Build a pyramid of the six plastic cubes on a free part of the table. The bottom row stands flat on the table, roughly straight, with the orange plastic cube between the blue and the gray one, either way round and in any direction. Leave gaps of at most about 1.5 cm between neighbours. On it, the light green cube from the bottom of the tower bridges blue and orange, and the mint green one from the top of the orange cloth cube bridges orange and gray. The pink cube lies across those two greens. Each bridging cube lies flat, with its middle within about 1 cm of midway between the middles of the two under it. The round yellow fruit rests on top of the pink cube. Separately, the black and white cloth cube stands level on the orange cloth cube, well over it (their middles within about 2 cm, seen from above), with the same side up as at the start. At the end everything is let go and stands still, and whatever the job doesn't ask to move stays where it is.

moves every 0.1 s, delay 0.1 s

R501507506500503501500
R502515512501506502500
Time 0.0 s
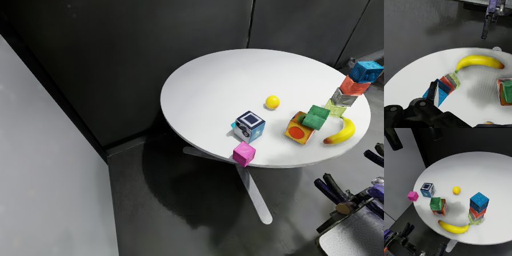C546 R638522347521598496419515443088e652439235

R504526521502510503500
R506535527502512504500
R506533526502512504500
R506534527501513505500
R505535529502514505500
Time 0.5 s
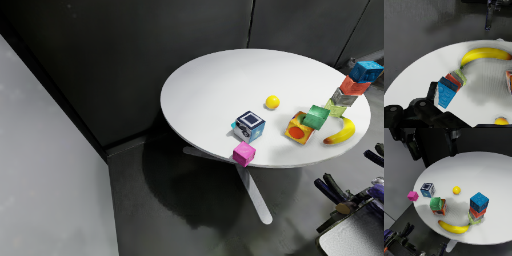C546 R640532354518598496413514453088e650438241

R506536531502515506500
R505529526502512505500
R505529527502513505500
R505530530502514505500
R505532533503515505500
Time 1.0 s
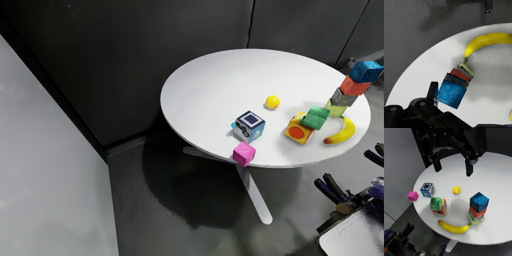C546 R642545363512599496406510467088e647437253

R505526529502512504500
R506528531502513504500
R506529533502514504500
R507531535502514505500
R507527531501512504500
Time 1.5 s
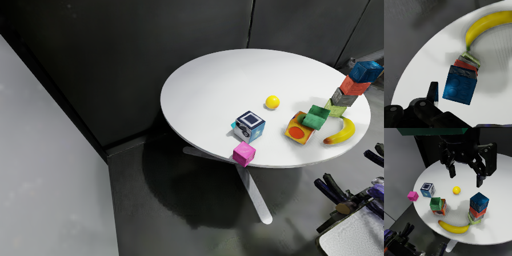C546 R644557373505600498402505483088e644438266

R507525529501511503500
R506521527501510503500
R505518525502509503500
R504515522502508502500
R504512519501507502500
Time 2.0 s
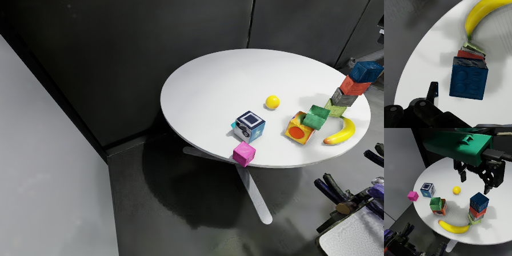C546 R645565379503600499400502493088e642440275

R503510517501506502500
R504508515501506502500
R504507515501505502500
R504506514501505501500
R504506514501505501500
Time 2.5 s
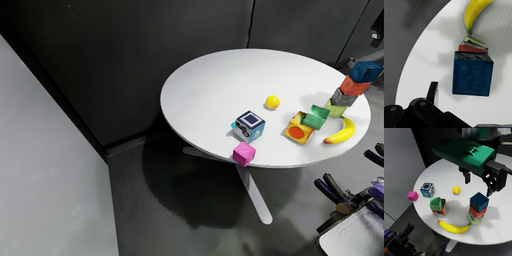C546 R646569382501600499400501498088e641441280

R503505512501504501500
R502503510501503501500
R502501508
R502500507
R502499507
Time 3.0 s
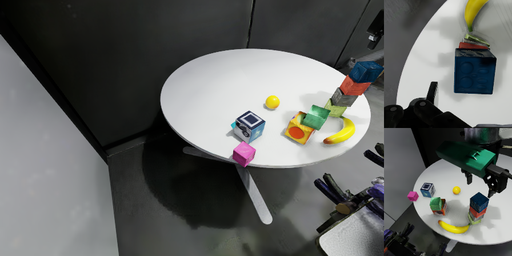C546 R646570383501600499400501500088e641442282

R502499507
R502499506
R502500504
R501500502
hold
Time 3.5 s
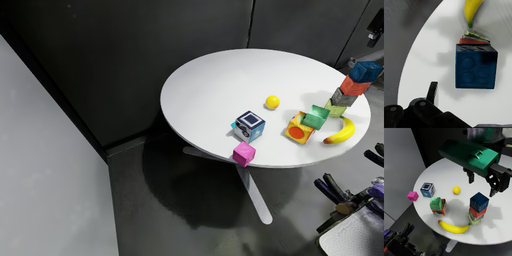C546 R647570385500600500400500502088e641442283

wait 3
R499503499
R499506500
R499509500
R498510500
R498511500
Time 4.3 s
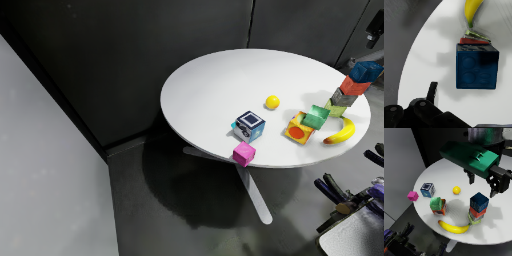C546 R647572385500600500400500502088e640443284

R498511500
R497511500
R497511499
R497511499
R497511499
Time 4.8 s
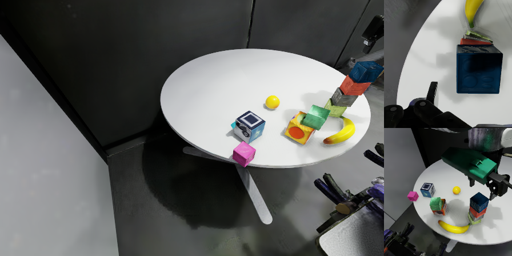C546 R647575386501600500400501503088e640444287

R497511499
R497511498
R498511498
R498511498
R498511498
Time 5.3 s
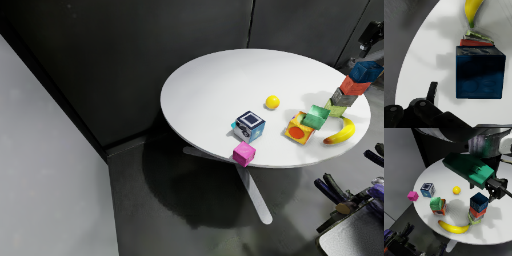C546 R646580386501600500400501503088e639445290

R498511497
R498511497
R498511497
R498511497
R498511497
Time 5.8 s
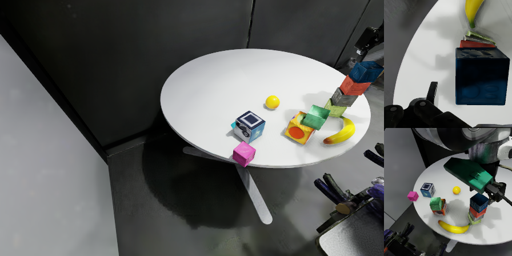C546 R646583386501600500400501503088e638446292

R498511497
R499511496
R499511496
R499511496
R499511496
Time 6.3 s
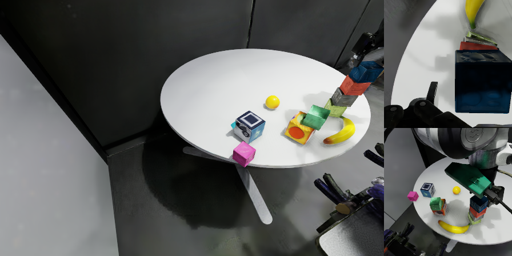C546 R646587386501600500400501503088e638448294

R498511496
R498508496
R498505496
R499502496
R499501497
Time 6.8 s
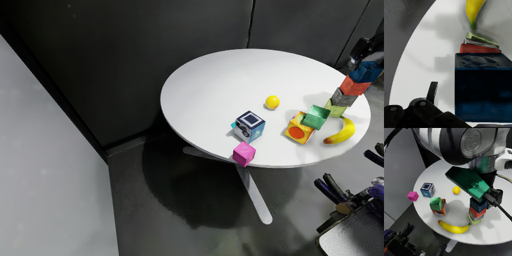C546 R646589386501600500400501503088e637449296

R499500496
R499500496
R499499497
R499498498
R500498498
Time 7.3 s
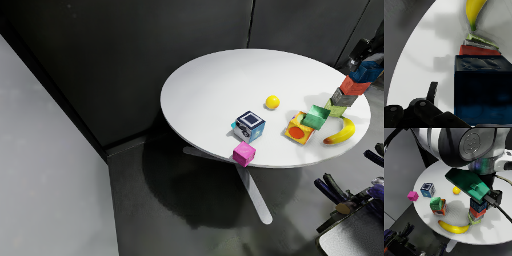C546 R646590386500600500400500501088e638449296

R500497499
R500497499
R500497499
R500498499
hold
hold
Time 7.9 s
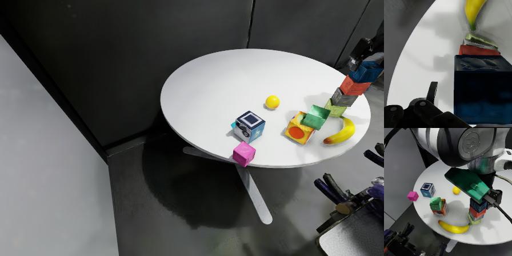C546 R646589385500600500400500501088e638448295

hold
hold
R500501500500500500460
R500501500500500500460
R500501500500500500460
R500500500500500500460
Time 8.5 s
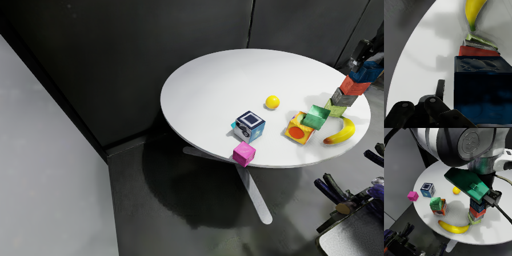C546 R646589385500600500400500501066e638448295

R500500501500500500460
R500500501500500500460
R500501500500500500460
R500501500500500500460
R500501500500500500460
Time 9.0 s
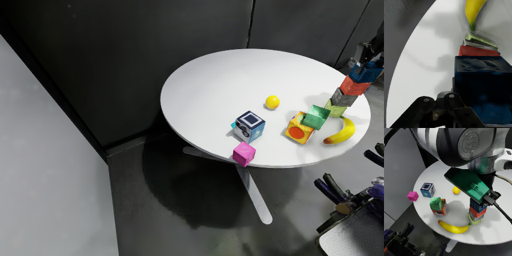C546 R646589385500600500400500501048e638448294

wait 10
R500493500
R499485500
R491475501500501500490
R483465501500502500490
R469470500499504500490
R458478500499506499490
R458488500498506499490
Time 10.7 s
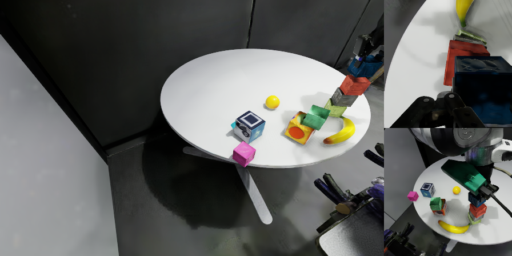C546 R639583386498600502400498503048e637446292

R458500501498506498490
R460507502498507497490
R461512504498507497490
R463520507498507497490
R464527510499507497490
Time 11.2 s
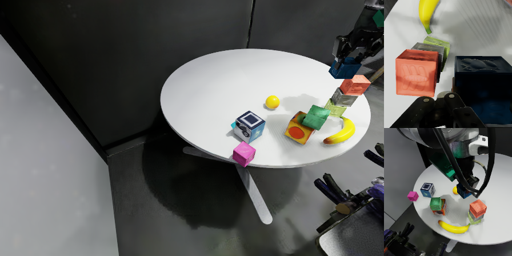C546 R622585384497600500401497510048e633447292

R467531512500507497490
R472537513500507497490
R476541513500508498490
R479543513500508498490
R484546512500508499490
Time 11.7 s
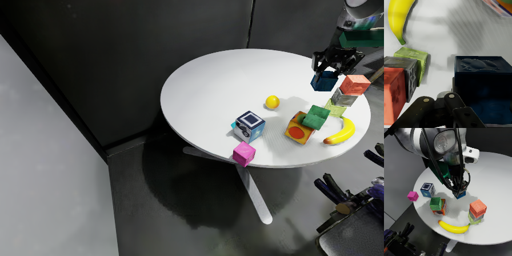C546 R612598385499600500401499517048e627453300

R488547512501508499490
R491545512501507499490
R493534511501506498490
R494529511500505499490
R494524511500504499490
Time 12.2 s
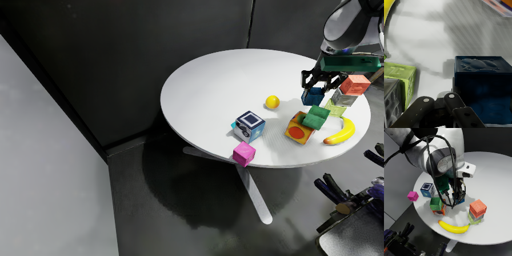C546 R610614385499600499403499522048e623462309

R494521511501504499490
R495519511501504499490
R496517510501504499490
R496514509501503499490
R496512509
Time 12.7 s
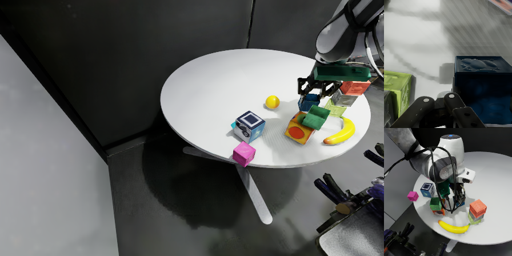C546 R610620385500600500403500525048e621466313

R495511509
R495511509
R495511509500503500490
R496508508500503500490
R496505508
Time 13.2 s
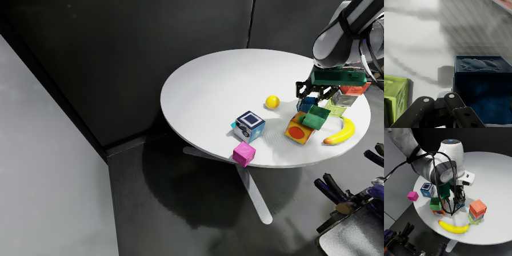C546 R610624385500600500403500525048e620469314

R497503509
R497501509
R497501508
R497501506
R498502504
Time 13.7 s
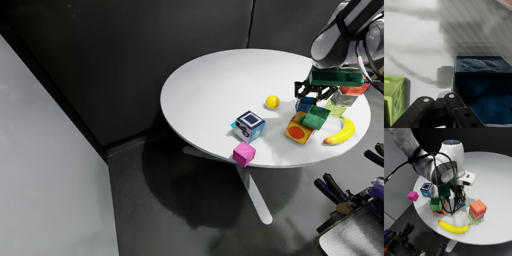C546 R609624387499600500404499527048e620470315

R499501501
hold
hold
hold
hold
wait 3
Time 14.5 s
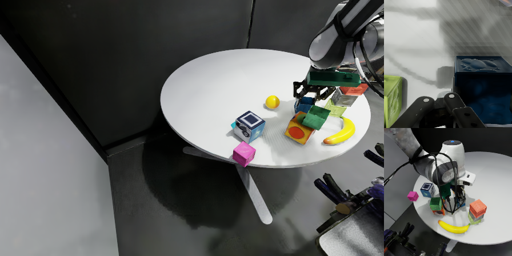C546 R609625388500600500404500528048e620471316

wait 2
R501502500
R501505500
R501505500
R501507500
R500510500
R500511500
R500512501
R500511503
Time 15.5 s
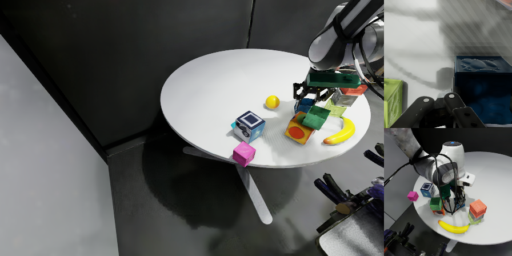C546 R609627386500600499404500527048e619471316

R500510504
R500508504
R500506504
R500505504
R500505504
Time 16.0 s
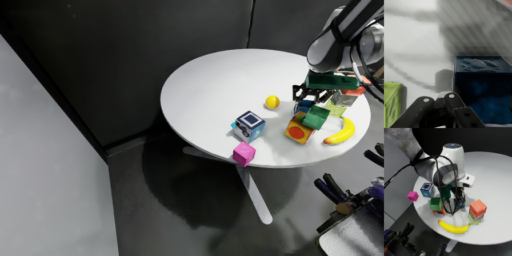C546 R609628387500600499404501527048e619473317

R500505504
R500505504
R501504503
R501502502
hold
hold
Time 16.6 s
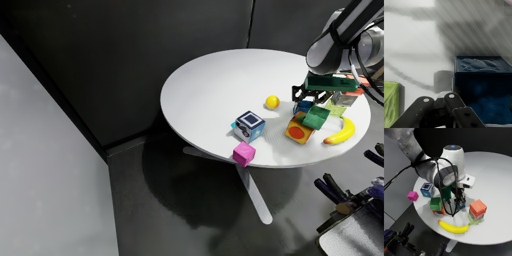C546 R609629387500600500404500527048e619474318

hold
hold
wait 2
R500499499500500500540
R500499499500500500540
R500499499500500500540
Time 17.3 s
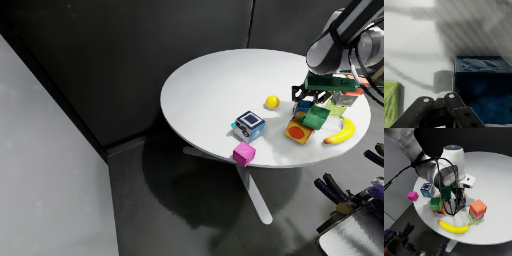C546 R609629388500600500404500527060e619474318

R500499499500500500533
R500499499500500500524
R500499499500500500515
R500499499500500500506
hold
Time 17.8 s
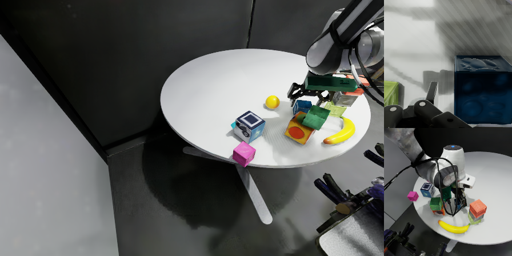C546 R609629388500600500404500527088e619473317

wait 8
R500491499
R500482499
R500467498
R501454496
R503440494
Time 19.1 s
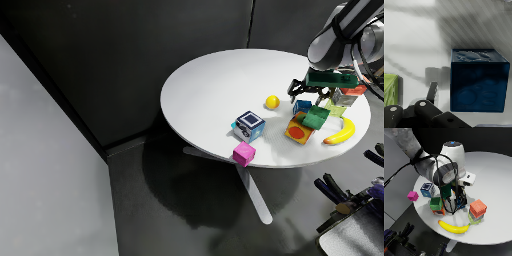C546 R608623389499600502404498528088e620469314

R505429492498498498500
R513424489498498498500
R519423486498498498500
R536433483
R549443480
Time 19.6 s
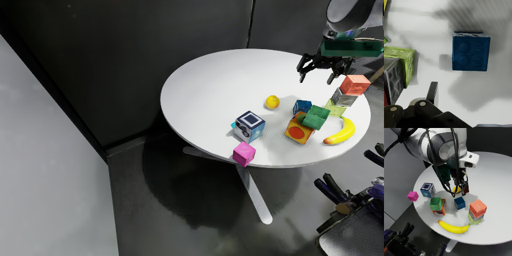C546 R612597390499600502403498525088e625455302

R555463480498499499500
R555478480497498499500
R550489482497497499500
R538495486498497499500
R530499489498497499500
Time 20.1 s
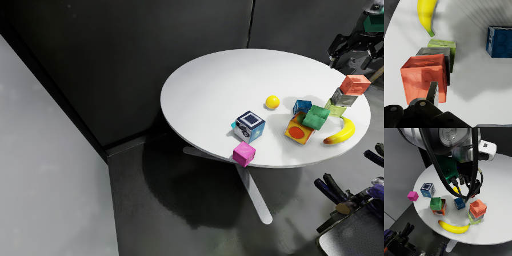C546 R631587385499600502403499526088e633447293

R525502492498497499500
R522503494
R521503496
R518502497
R516502498
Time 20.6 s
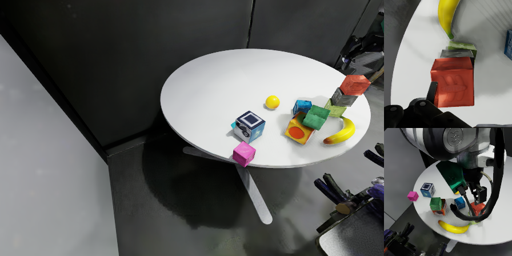C546 R638588383500600500403500524088e635447292

R514502499
R514502499
R514502499
R513502500
R510501501
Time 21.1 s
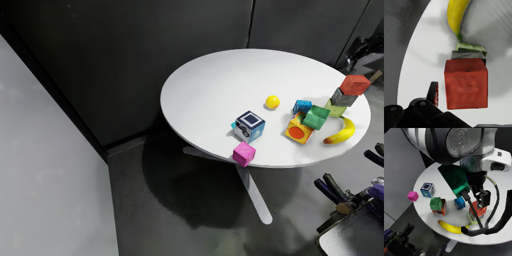C546 R641589382500600499403500524088e636447293

R507501502
R505501502
R504500502
R504500502
R504500502
R504501502
R503501501
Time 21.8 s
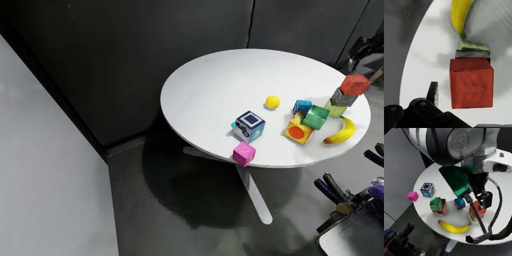C546 R643589382500600500403500523088e637447293

R502501501
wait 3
R501503502
R501506504500499500500
R502508506
R502510507500498500500
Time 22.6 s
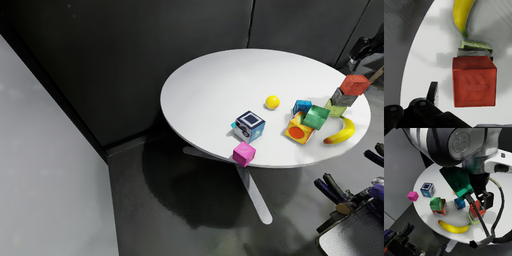C546 R644589382500600500402500522088e637447293

R501510509
R500510510500498501500
R499510512
R498510513
R497508512500499501500
